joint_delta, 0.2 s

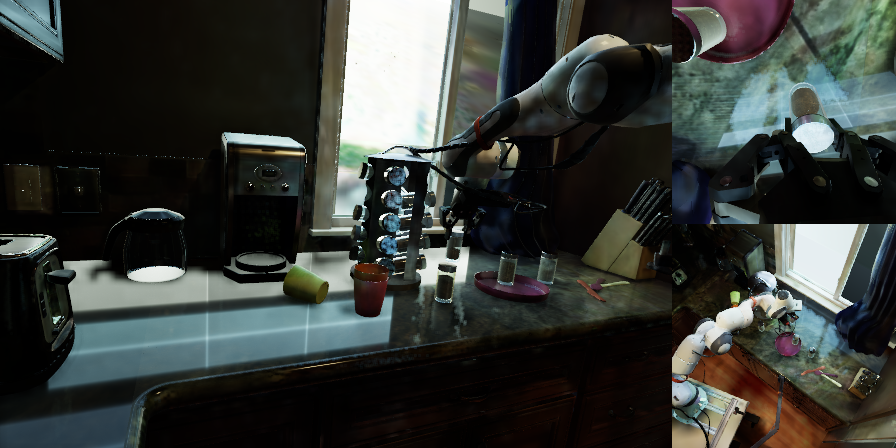R joints -22 52 -8 -67 9 136 -3, 740 -384 117, 25 -13 -96, 48 88 0, 43. Camera 80 583 349, 77 -60 -19, -60 -80 7

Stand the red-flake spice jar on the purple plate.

R503479496495495468503460
